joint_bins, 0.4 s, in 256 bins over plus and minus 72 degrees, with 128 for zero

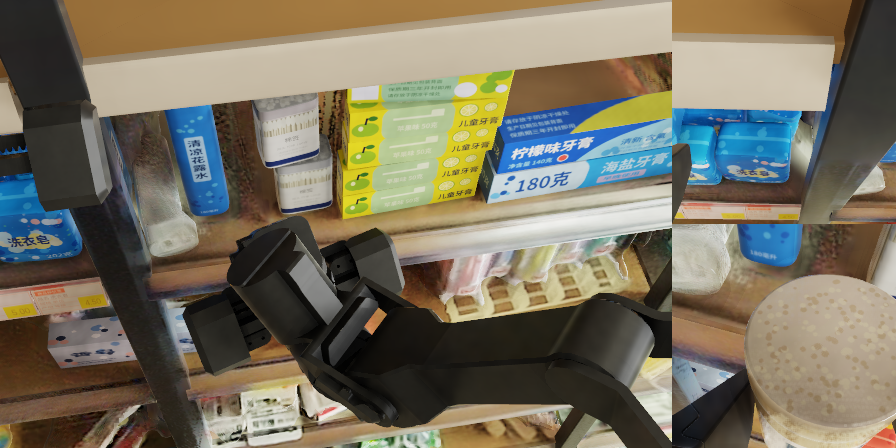R joints 46 104 49 16 25 17, 360 41 57, 78 22 -58, 28 -96 3, 43. L joints 0 69 73 -43 0 -1, 354 230 286, 78 0 -63, 1 -100 1, 85. Camera -33 45 731, 54 -8 -84, -15 -99 0

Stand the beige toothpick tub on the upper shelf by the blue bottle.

125 139 143 123 128 129 107 128 128 128 128 128 128 253
